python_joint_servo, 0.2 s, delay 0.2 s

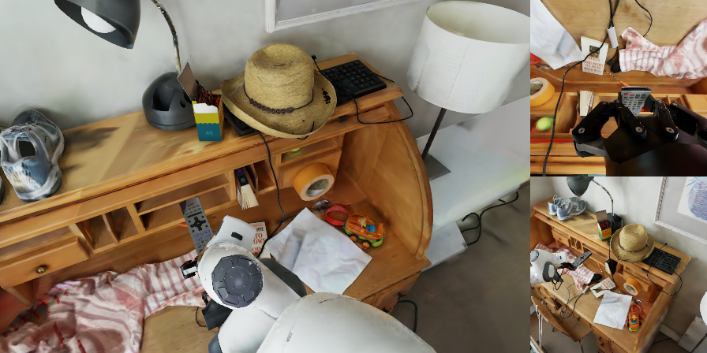R joints 7 -8 -5 -152 -38 183 33, 547 81 272, 61 7 -79, -11 99 0, 49. Camera 117 89 993, 64 -21 -74, -32 -95 -1
arm.servo_j([0.118, -0.144, -0.092, -2.655, -0.671, 3.199, 0.579])
arm.gripper.move(0.049)

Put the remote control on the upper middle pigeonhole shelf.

arm.servo_j([0.169, -0.047, -0.124, -2.554, -0.590, 3.195, 0.520])
arm.gripper.move(0.009)
